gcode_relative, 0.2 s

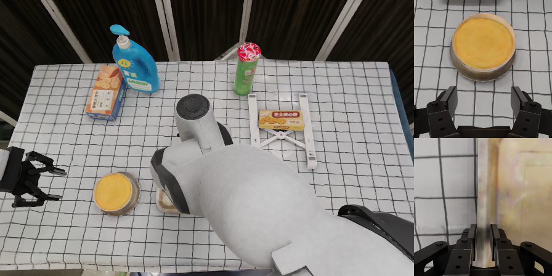R 486 48 42, 0 -1 -100, -100 -3 0, 14. L 335 410 154, 5 -50 -87, -100 -10 0, 55. Camera 227 -13 839, 38 5 -92, 10 -100 -2

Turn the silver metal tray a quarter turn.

T1 G91 G1 X-0.4 Y5.7 Z-1.7 A0.2 B0.0 C3.8 S0.2
T2 G91 G1 X0.0 Y0.0 Z0.0 A0.0 B0.0 C0.0 S55.0
